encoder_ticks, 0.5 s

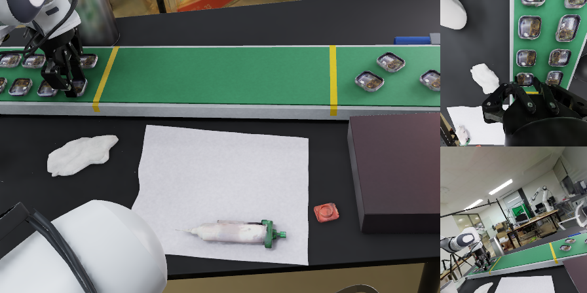R joints 51 42 -33 -103 33 136 91, 604 229 63, -1 0 -100, 100 -3 -1, 46. Camera -123 -204 748, 63 14 -76, 9 -99 -11
2629,2528,1671,873,2423,3591,3088,46

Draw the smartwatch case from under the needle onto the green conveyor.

2634,2523,1669,863,2423,3601,3088,61
